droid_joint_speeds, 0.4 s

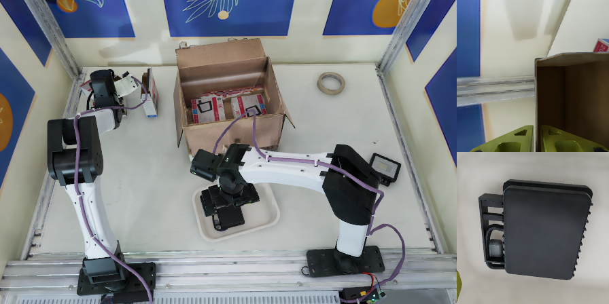R joints 61 105 76 -59 -2 47, 160 -2 73, -2 7 -100, 25 -97 -7, 93. L joints 3 126 80 23 -15 77, 607 378 117, 88 31 -37, -30 -24 -92, 2. Camera -175 18 942, 51 -3 -86, -7 -100 -1

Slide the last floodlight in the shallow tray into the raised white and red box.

[0.00, 0.01, -0.01, -0.01, -0.01, 0.00, 0.00, -0.05, -0.32, -0.02, -0.71, 0.10, -0.38, 1.00]
